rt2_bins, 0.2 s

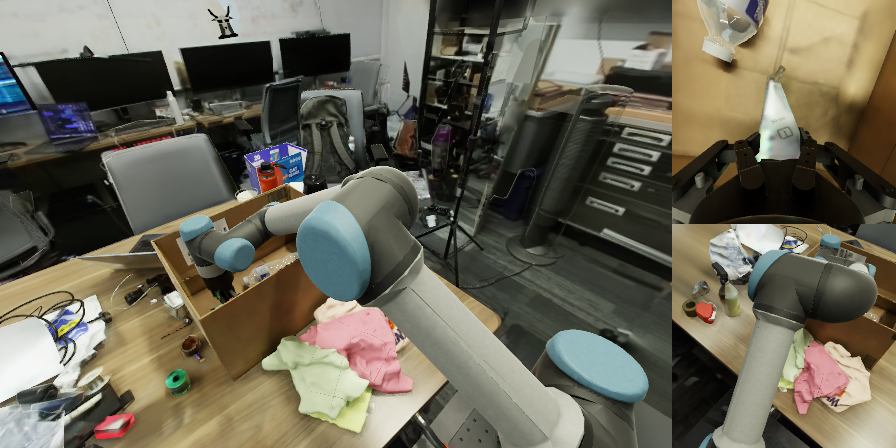R 763 135 67, -10 1 -100, -99 4 10, 43. Camera 170 406 765, 48 -65 -59, -83 -56 -5

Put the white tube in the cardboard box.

0 128 128 131 128 128 128 243
